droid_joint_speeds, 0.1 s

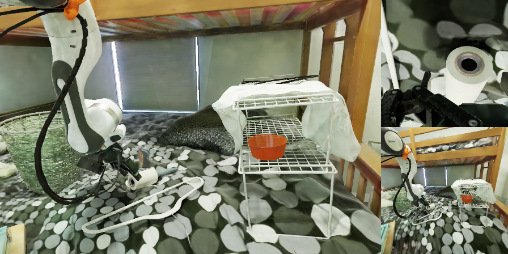R joints 10 30 24 -130 -101 154 107, 451 314 69, 48 -1 -88, -25 96 -15, 88. Camera 221 -488 492, 50 82 -29, 84 -54 -5

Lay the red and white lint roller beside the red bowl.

[0.01, 0.08, -0.02, 0.06, -0.05, -0.01, 0.02, 0.00]
